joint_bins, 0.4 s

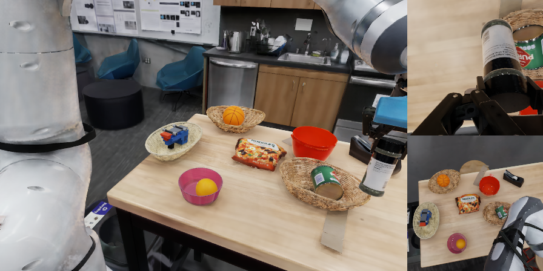R joints -43 6 0 -111 18 129 -55, 497 -404 200, 30 2 -95, -3 100 1, 49. Camera -99 -320 482, 73 47 -49, 55 -84 2

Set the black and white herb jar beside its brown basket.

120 138 126 115 180 152 81 26
